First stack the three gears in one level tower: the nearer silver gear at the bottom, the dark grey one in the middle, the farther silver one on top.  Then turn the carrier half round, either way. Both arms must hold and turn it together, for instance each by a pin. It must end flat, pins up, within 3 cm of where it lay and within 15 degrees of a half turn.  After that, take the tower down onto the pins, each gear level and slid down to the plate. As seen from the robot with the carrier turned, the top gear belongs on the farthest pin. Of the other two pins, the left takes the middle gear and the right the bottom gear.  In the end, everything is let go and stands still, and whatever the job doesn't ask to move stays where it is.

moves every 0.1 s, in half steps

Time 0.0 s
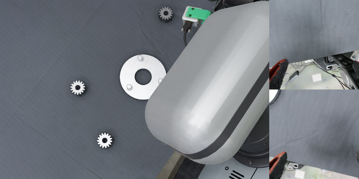C578 R552716331489599496539508592085 L495721219512599510568484571085

R487502517504494509479 L490500524507512503479
R477504533506488518479 L480498548512524503479
R463510558511482529488 L467498588522536507489
R454516577514478537500 L457498612529546509500
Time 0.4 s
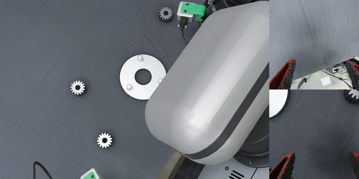C578 R544716337472596498524509597065 L490722230512598517582481553065

R452518588516478540500 L453496627533552508500
R451520594517478542500 L450496629533554508500
R459522583517480537500 L448496630531554510500
R467524570513482532500 L448496630531554510500
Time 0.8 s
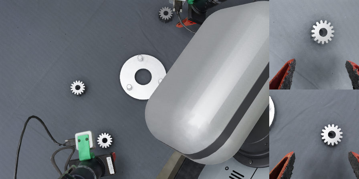C578 R533720353445583500505503600065 L480722254516593533597479511065

R479522547508488519500 L451496631531554510500
R489522533504494509500 L451498631531552510500
R492512513502496506500 L454500631533552508500
R501506504 L455500630532552507500
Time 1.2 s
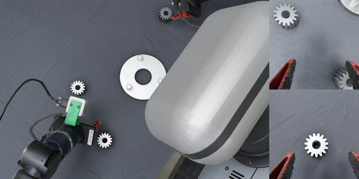C578 R530723359439579501502500600065 L469722279526585545594489467065

L460502617526546506500
L466502608523540505500
L481506580515526504500
L490508559508514501500
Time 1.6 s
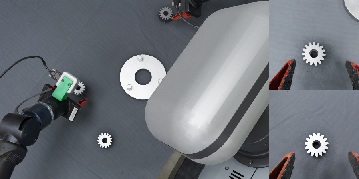C578 R530723359439579501501500600065 L462723296534580549583499444065

L502504530504508499500
L505500514
L505498504
L504500502
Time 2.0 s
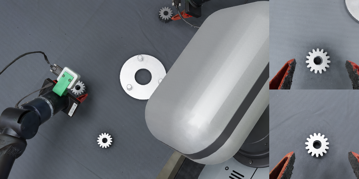C578 R530723359439579501501500600065 L462724299535580549581500442065

L504500502
hold
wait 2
R486510498500504500500 L505512507502502499500
R474522494500508500500 L508526511502506499500
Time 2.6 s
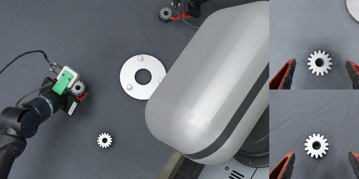C578 R529724359439579502503500600064 L462724300536579550581501441065

R471540491499512498500 L507542510500510500500
R473554490499514498500 L510552507499512498500
R484550492499508498500 L508544504498506497500
R493538493 L507534500
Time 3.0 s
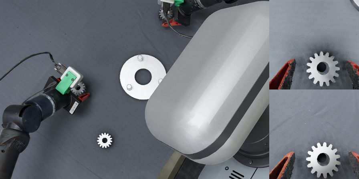C578 R525733357439579506510501600064 L463732302539579548577500436065

R497518500 L504518499
R498508501 L502508499
R498502501
hold
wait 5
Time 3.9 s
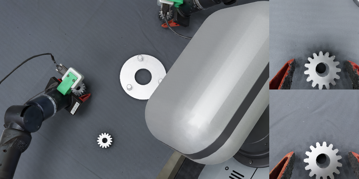C578 R525735358440579506510500599064 L463734301539579547577500436065

R500500500500502500460 L502500499500502500460
R500500500500502500460 L500500500500502500460
R500500497500500500460 L500500500500500500460
R502500499500500500460 L500500500500500500460
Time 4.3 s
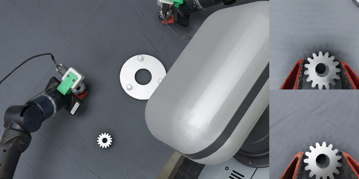C578 R525735358439579506511501599042 L463734301540579547577500436042

R500500500500500500460 L500500500500500500460
R500500500500500500460 L500500500500500500460
R494476485500496500490 L498480501
R487450472500492500490 L497460500
